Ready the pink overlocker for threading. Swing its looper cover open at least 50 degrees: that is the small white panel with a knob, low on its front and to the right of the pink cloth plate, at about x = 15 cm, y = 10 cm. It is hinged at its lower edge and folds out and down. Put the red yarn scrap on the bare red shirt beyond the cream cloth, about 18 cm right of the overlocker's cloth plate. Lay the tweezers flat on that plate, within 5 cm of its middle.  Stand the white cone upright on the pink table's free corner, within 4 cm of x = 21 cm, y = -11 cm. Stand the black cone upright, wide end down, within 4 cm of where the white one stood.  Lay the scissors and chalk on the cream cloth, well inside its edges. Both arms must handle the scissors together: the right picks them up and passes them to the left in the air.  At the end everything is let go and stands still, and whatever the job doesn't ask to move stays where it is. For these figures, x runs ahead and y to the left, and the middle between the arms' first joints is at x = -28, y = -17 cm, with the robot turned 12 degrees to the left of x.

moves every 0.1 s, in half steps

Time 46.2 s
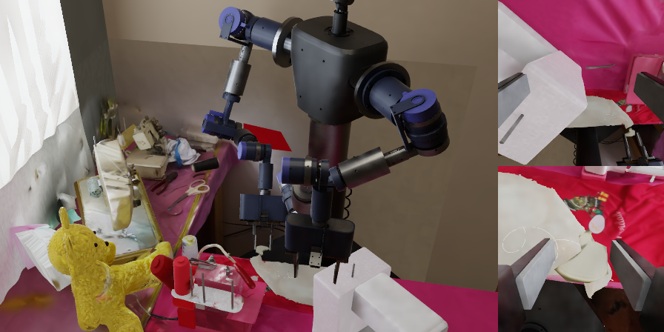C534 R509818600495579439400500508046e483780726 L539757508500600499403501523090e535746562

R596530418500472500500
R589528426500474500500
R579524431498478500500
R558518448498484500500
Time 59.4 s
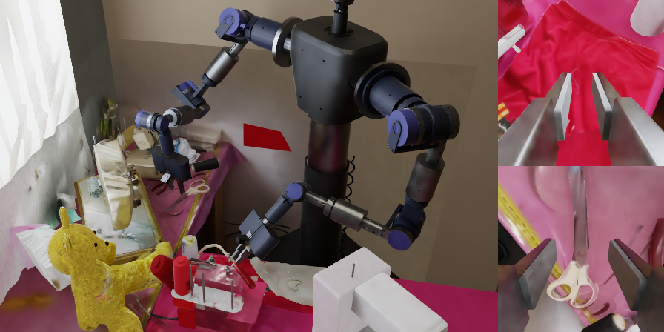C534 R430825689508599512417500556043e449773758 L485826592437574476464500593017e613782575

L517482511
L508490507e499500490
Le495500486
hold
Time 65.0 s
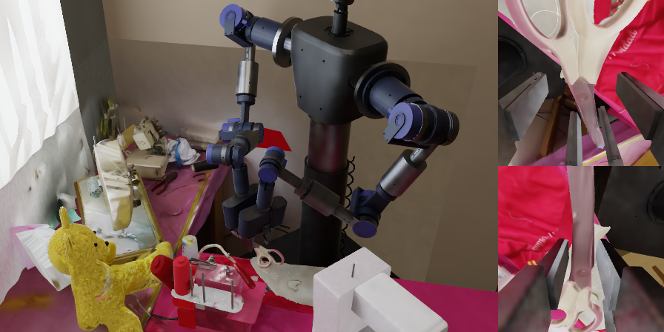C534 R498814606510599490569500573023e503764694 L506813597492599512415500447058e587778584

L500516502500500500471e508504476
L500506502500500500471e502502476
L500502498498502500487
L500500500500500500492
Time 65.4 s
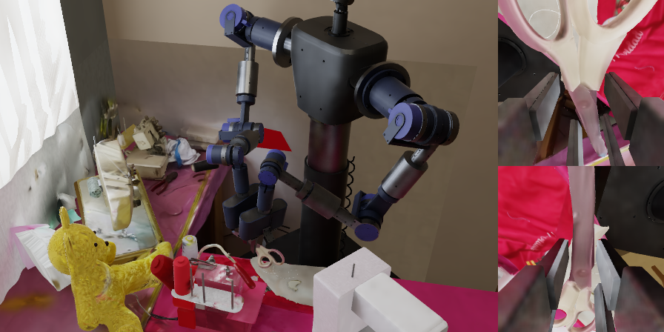C534 R499814606511599490569500573023e503764694 L507815597493599512416500446038e588779582

L500500500500500500492
L500500500500500500492
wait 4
R500500500500500500524
R500498500500500500524
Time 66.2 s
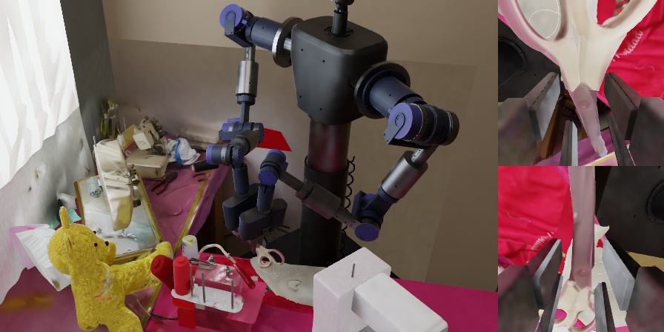C534 R499814606511599490569500573040e503764694 L507815597493599512415500447038e588779582

R500500500500500500512
hold
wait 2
R498486504
R493474508
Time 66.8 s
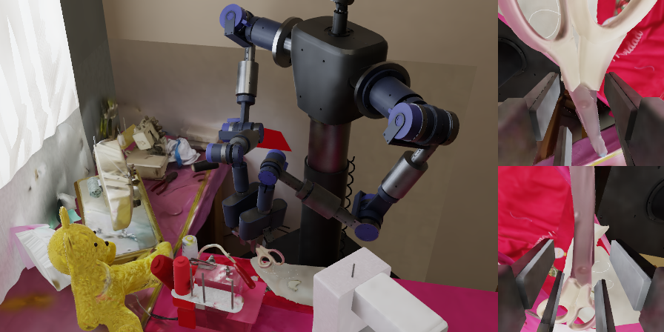C534 R498812606511599490569500573046e502764695 L507815597493599512415500447038e589779581

R478458525e456508505 L516504495500496500490e515506463
R463444542e437514512 L531508492500492500490e531510458
R453458551 L566520478498482500490
R453474551 L596528472500472500490
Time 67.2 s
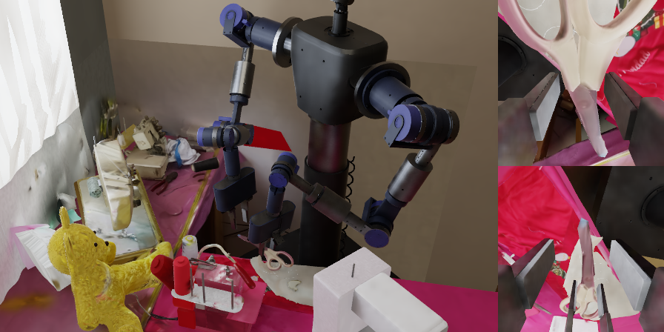C534 R490802614510599490569501572046e493766697 L516817595491599511421500438038e599781577

R465486538e455514521 L616534470500468500490
R478494525e453508515 L623534466500466500490
R489498511 L612532469500468498490e641488551
R496500502 L600528475500472498490e624478564
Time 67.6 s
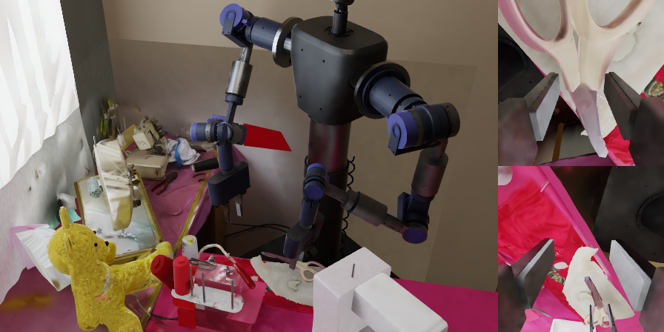C534 R486801619511599490569500572046e487768700 L539824588489599509438500421038e626781582

L573522487502480500490
Re472498502 L551518489500486500490
Re466498502 L533516490500490500490
R496500502 L529520492500494498490e534486528
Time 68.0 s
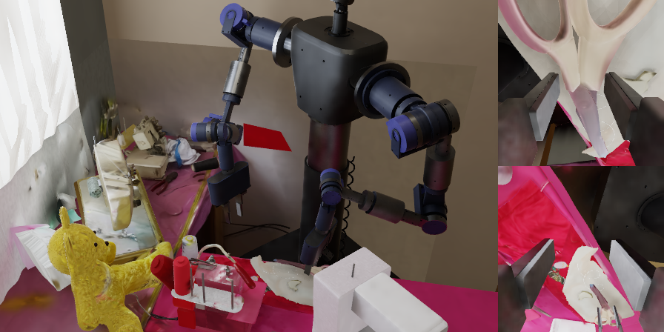C534 R486801619510599490569500572046e484768700 L549827585488599508446500416038e640777588

L522524493e528486530
L518526497500496500490
Re468498502 L512526497
Re466496502 L508524497
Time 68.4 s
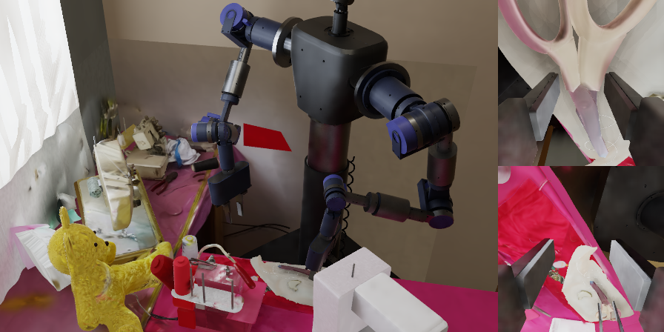C534 R487801619511599490569500572046e482768701 L552832584488599507448500415038e645775591

L504514498
L502504500
hold
hold
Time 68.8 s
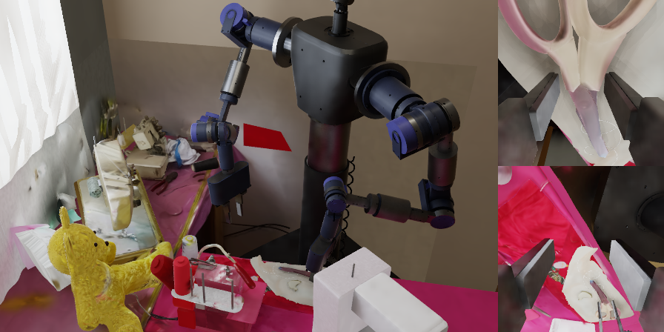C534 R487801619511599490569500572046e480768701 L552834584488599507448500415038e646775591

hold
hold
L500498500500500500520
L500498500500500500520
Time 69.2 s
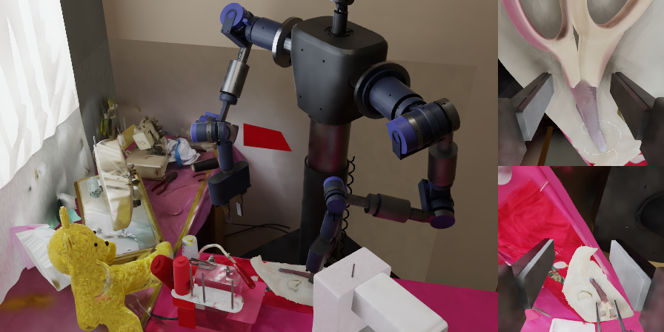C534 R487801619511599490569500572046e480768701 L552834584488599507448500415053e645775591

L498480500500500500509
L496460500500500498500
L472442494491500483500
L447432488482498471500
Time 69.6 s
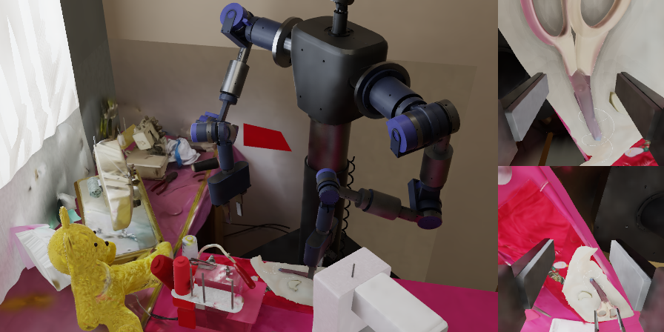C534 R487801619511599490569500572046e480768701 L550825583497600503448501414057e634778593

L445444488484500477500
L460464493489500485500
L482486497495500492500
L492496499
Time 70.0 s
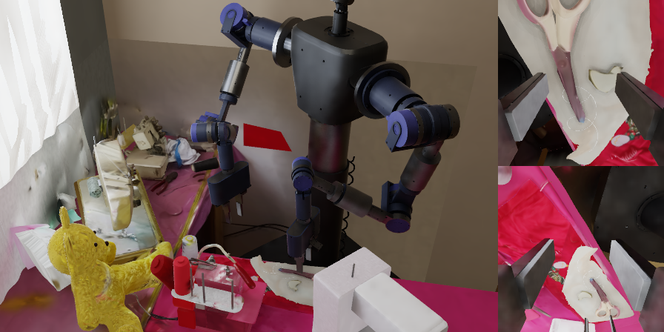C534 R487801619511599490569500572046e480768701 L543819582507600496448500414057e614780592

hold
hold
hold
L490490497500504500500
L478482493500508500500
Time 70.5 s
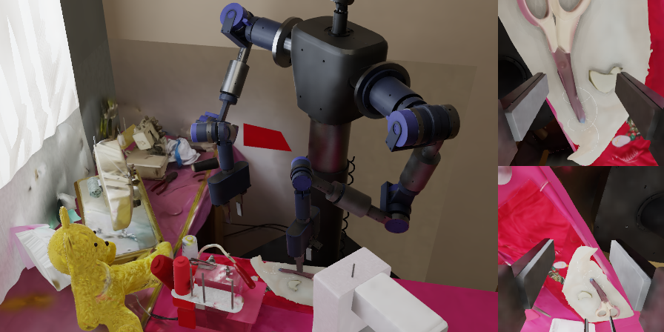C534 R487801619511599490569500572046e480768701 L542818581507600496447500415057e611780592

L453462485500514500491
L433446478500522500491
L416434472500526502488
L408428470500528502490
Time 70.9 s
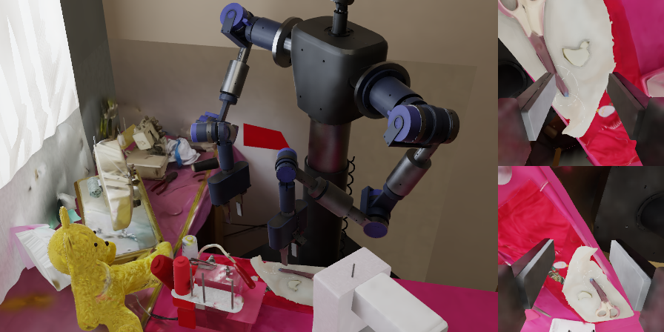C534 R487801619511599490569500572046e480768701 L528807577507600495433501426043e592779585

L406426470500528502487e378474436
L408426470500528502490e382466432
L422436471498526500491
L435446478498520500493
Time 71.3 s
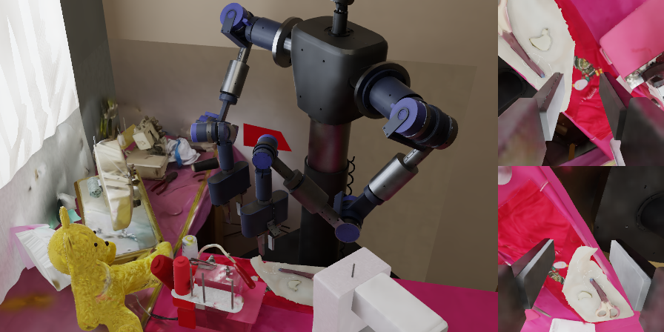C534 R487801619511599490569500572046e480768701 L511793571505600493420500440028e571773574

L457466485500512500495
L475480490500508500500e472484464
L488490495e488492469
L496496496
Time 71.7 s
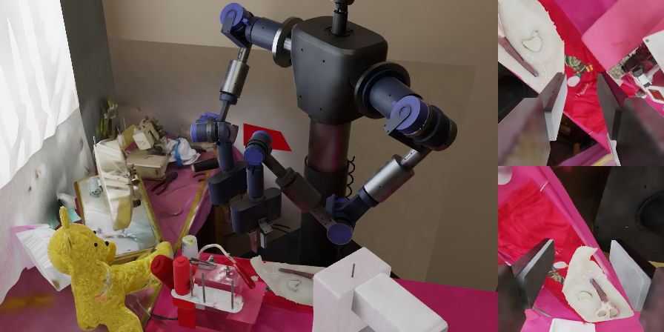C534 R487801619511599490569500572046e480768701 L506789569505600493417500445025e565770569

hold
hold
R495502514504506500500
R490502527510512503500
R478506557518526505500
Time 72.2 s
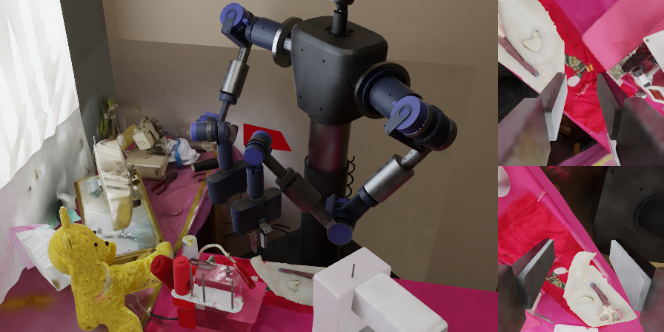C534 R485801623509599494574497567046e480768701 L506789569505600493417500445025e565770569

R468510582526538508500
R465512600530546508500
R463512608531548510500
R460512612533550510500e492514530
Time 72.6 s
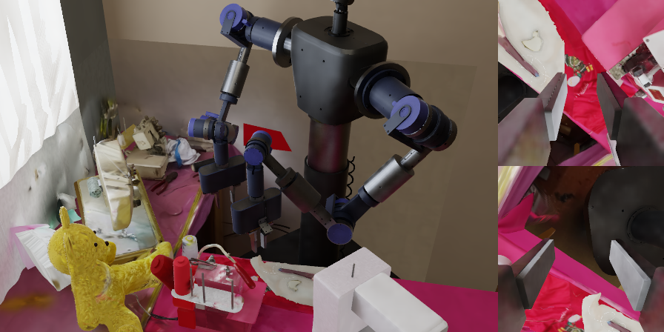C534 R477804644503599514593492537046e480771706 L506789569505600493417500445025e565770569

R461512610532550508500
R461514610532550506500
R460516612532552506500
R460514612532552506500e526518534
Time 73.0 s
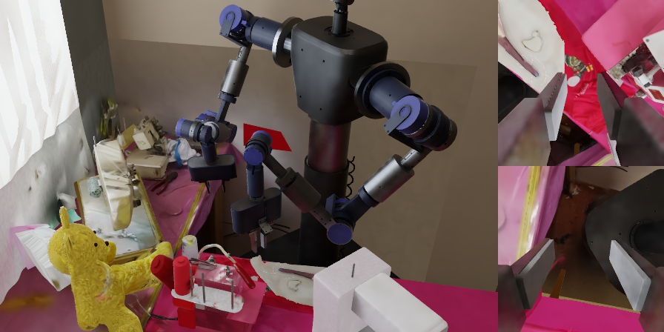C534 R468806667507593536600493497046e478774713 L506789569505600493417500445025e565770569

R460514612530552504500e534516532
R466516612530554504500
R464516614530554504500
R460516614530554504505
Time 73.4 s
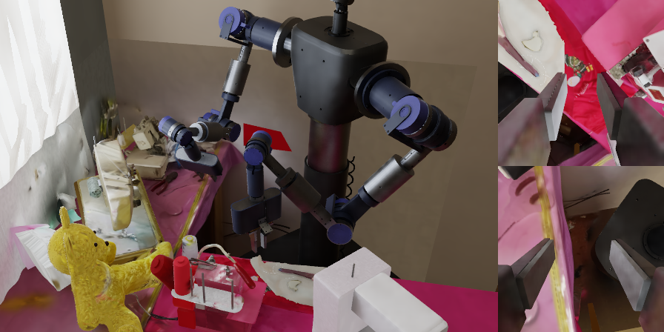C534 R460809690522584549591501458047e480777721 L506789569505600493417500445025e565770569

R462516612528554502505e512510531
R462516614528556502505e518508525
R466518612528556502500
R465518610526554502500
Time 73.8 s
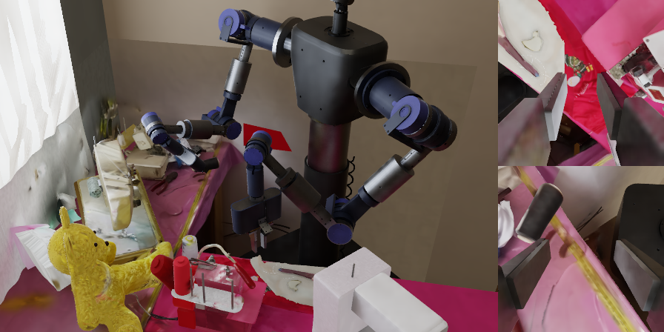C534 R452813714541575552567514427053e480779728 L506789569505600493417500445025e565770569

R463518610524556502500e486502527
R468514596520548501500e493498510
R475512578518540501500
R483508551512526499505
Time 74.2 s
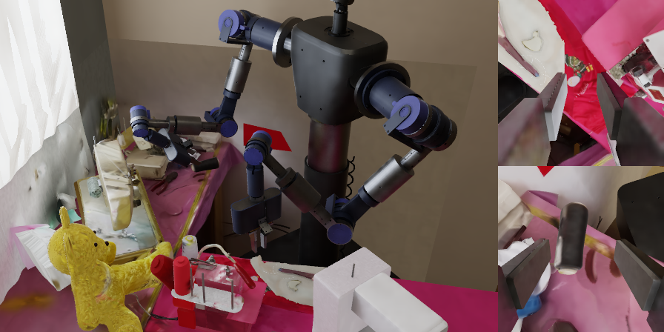C534 R446816732557568546540526412055e477779732 L506789569505600493417500445025e565770569

R488506533506516498505
R495504516504508500500e505496480
Re512496475
R504500496
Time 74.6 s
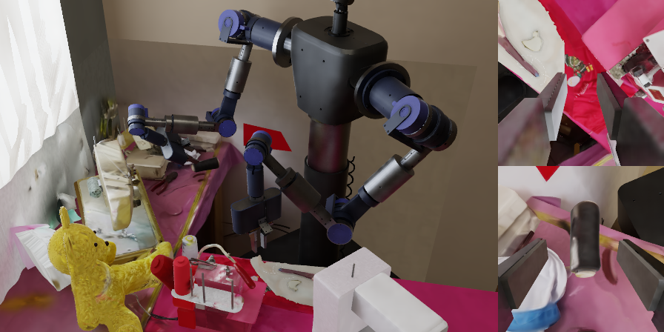C534 R444817736560566546535530411058e476779732 L506789569505600493417500445025e565770569

hold
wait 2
R502514504
R503530508498502500500
R507542515
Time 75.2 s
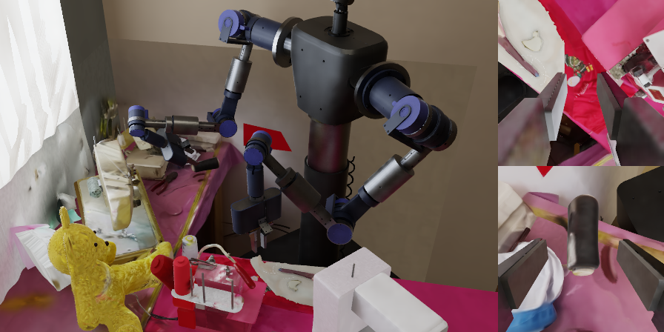C534 R444820737560567545534529411058e478778731 L506789569505600493417500445025e565770569

R509548517500504500500e528494466
R511544517e531492456
R513538513
R509530511
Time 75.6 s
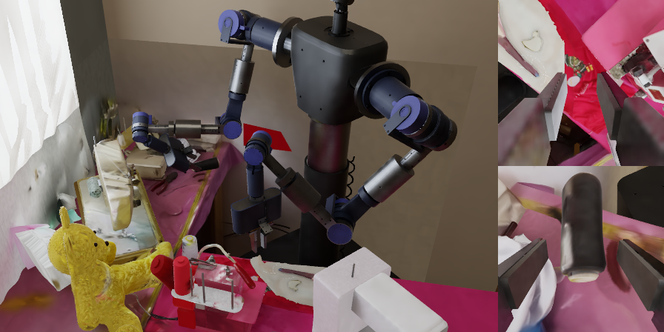C534 R446829740560567544533529410058e482778726 L506789569505600493417500445025e565770569

R509524511e516494475
R506514506500500500476e512492473
R504504498500500500476
R500500498500500500489
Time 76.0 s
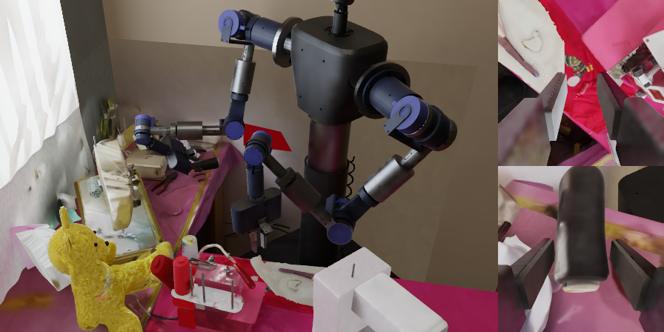C534 R448832742561566544533529410046e485777724 L506789569505600493417500445025e565770569

R500500500500500500489
R500500500500500500489
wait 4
R496484496
R493468491
R480442469490492503490
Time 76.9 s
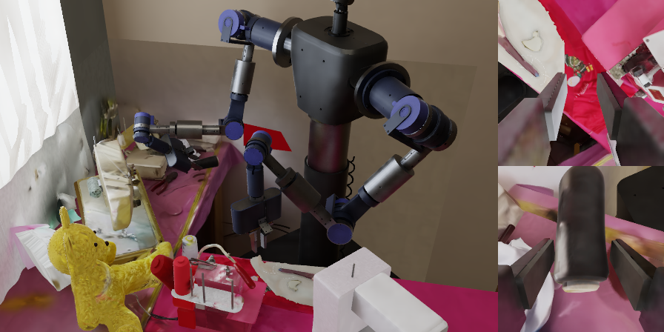C534 R447827739560567543534527410046e484777722 L506789569505600493417500445025e565770569

R471420448479484509490e499484454
R474440434467476516490e519484449
R481468425455470517490
R485486425451464519490
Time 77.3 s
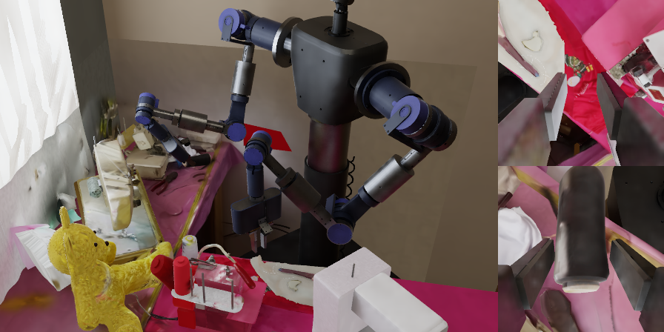C534 R441816726544584533549508413046e487774715 L506789569505600493417500445025e565770569

R485494425451464521490
R487496425451464521490
R487494427451466519490e530510524
R487494427453466519490e526516538
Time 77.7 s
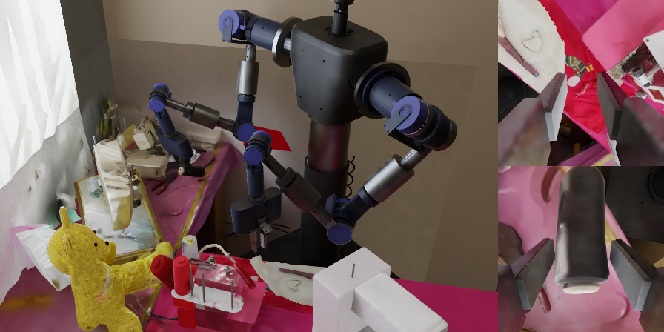C534 R438815709525597508571487431046e496775716 L506789569505600493417500445025e565770569

R487496429453464521490
R487494429451464521490
R489494427451464519490e523512540
R489494429453466519490e516516553
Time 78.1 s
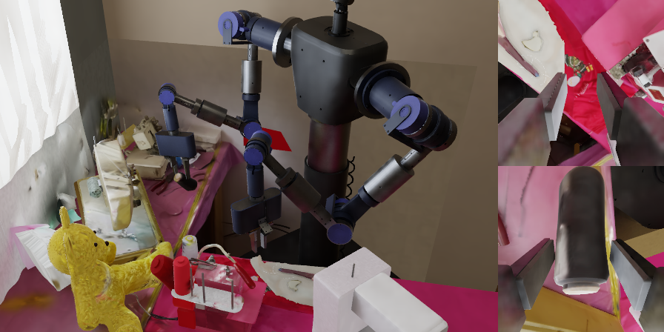C534 R435814693512596477589479460046e502777722 L506789569505600493417500445025e565770569

R489494431453464519490
R489494427451464519490
R487494427449464519490e509512547
R488498435455468517490e500514556
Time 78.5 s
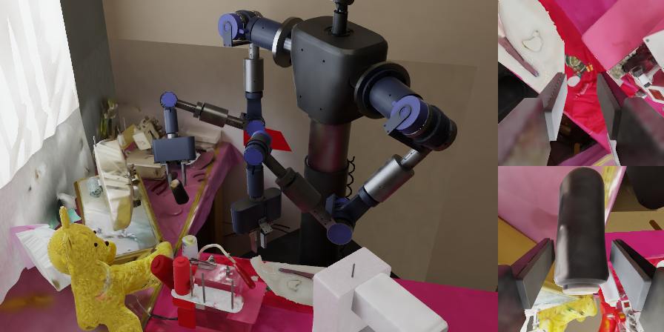C534 R432812677510583446598484493046e505779730 L506789569505600493417500445025e565770569

R490504445461472515490
R494520466475484508490
R497536486490494503490e502506534
R498532498e499508540
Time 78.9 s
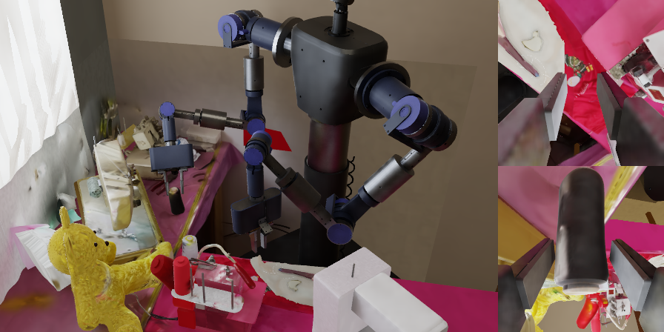C534 R431817671511575435599490505046e505780736 L506789569505600493417500445025e565770569

R502522502
R500510500
hold
hold
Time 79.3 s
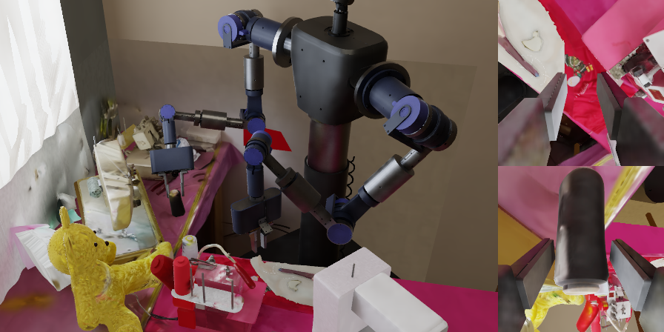C534 R431819671511575435599490505046e505780739 L506789569505600493417500445025e565770569

hold
R500500500500500500523
R500500500500500500523
R500500500500500500511
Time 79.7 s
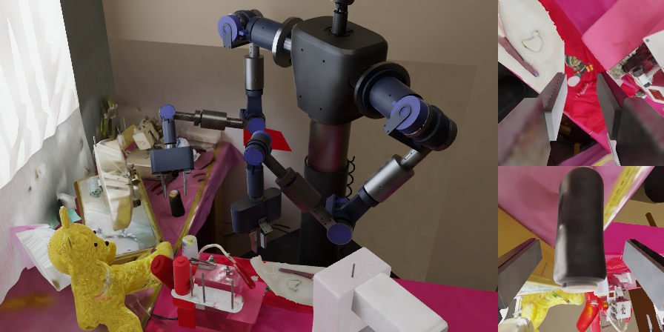C534 R431819671511575435599490505068e505780739 L506789569505600493417500445025e565770569

hold
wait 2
R501494514
R500488526
R507482547
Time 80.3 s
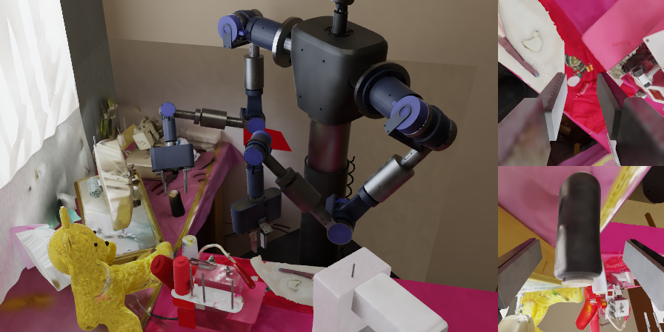C534 R432817675511575434599490506068e505780741 L506789569505600493417500445025e565770569

R512478563e502504556
R511484551e502504554
R510492533
R505496514
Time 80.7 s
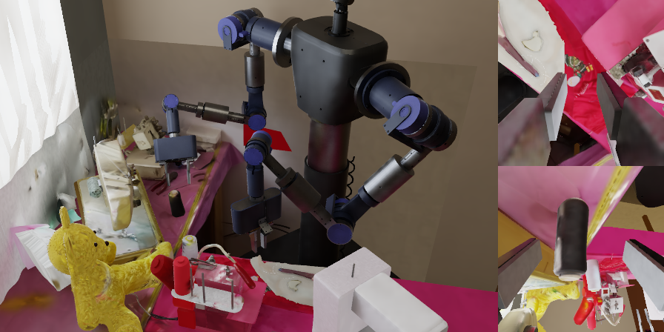C534 R434814684511575435599490506068e506781749 L506789569505600493417500445025e565770569

R502500504
hold
hold
L496498504500504502500e498500498
L485490509500514504500e491494491
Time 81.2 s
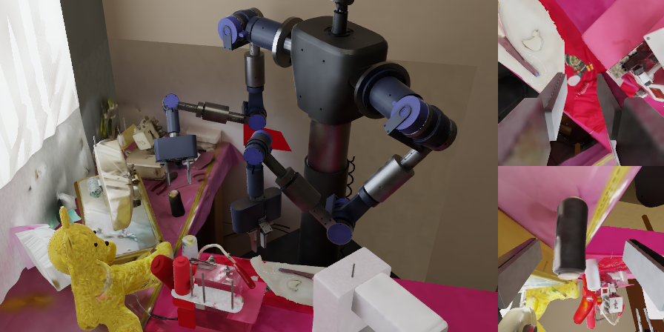C534 R434814684511575434599490506068e506781749 L505789570504600492415500447025e564769568

L473480516498530504500e479486483
L460470523496546504500e466476474
L454464531494558504500e458468467
L454462535490568503500e453460461
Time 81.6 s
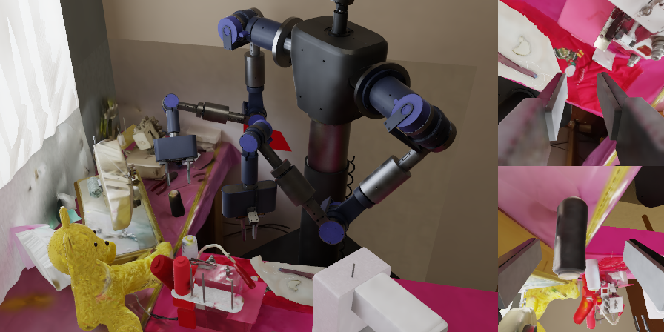C534 R434814684511575434599490506068e506781749 L497783576498599489402496482025e557764563

L457462539488578499500e447452456
L463466540484584495500e443444452
L472470534481586491500e441434450
L482478525479588485500e443428450
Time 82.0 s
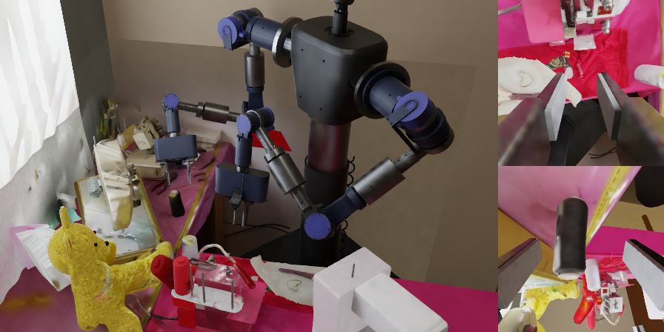C534 R434814684511575434599490506068e506781749 L491776584494598480410503544025e545752553

L493488516478588476500e445420450
L504496500476584470500e447414452
L515502483474578464500e453412455
L524506468475572460500e459410457
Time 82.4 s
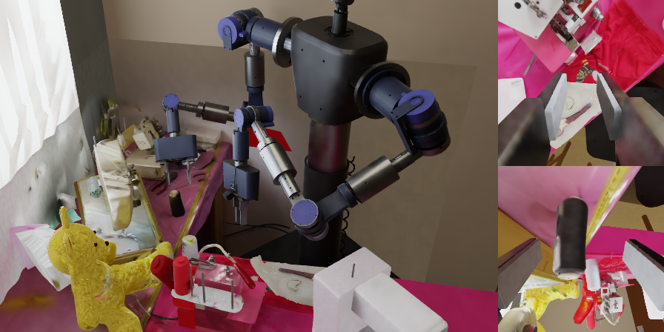C534 R434814684511575434599490506068e506781749 L493777583500594465457532585025e535734543

L529506452475564456500e463408459
L534504440477554452500e468410464
L537502432481544451500e476414466
L539498428485534453500e482420469
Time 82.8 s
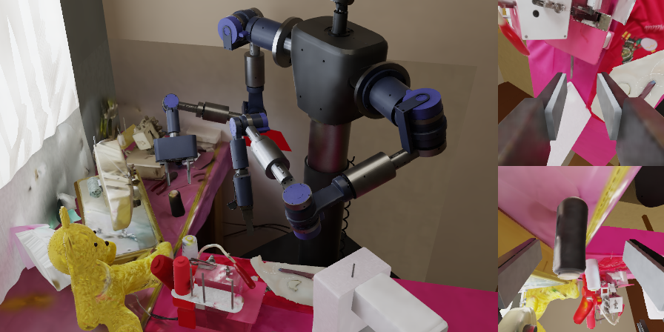C534 R434814684511575434599490506068e506781749 L501778571516584449507551586025e529717536

L539494428489526457500e488426471
L536490434493520461500e492436475
L534488442494514466500e495444482
L529488454496510472500e497456486
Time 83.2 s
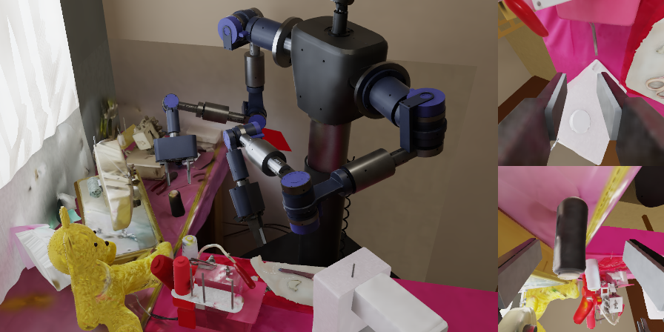C534 R434814684511575434599490506068e506781749 L509776558531575441533549580025e527704531

L520492467497506480500e499468490
L511494481499502490500e498482494
L505498492e500492496
hold
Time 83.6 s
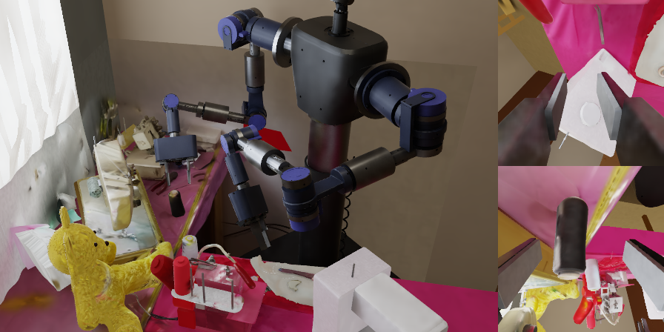C534 R434814684511575434599490506068e506781749 L511775555535572440537548579025e527700530

hold
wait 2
L507504490508498505500
L513510479513498509500
L527522454529496518500
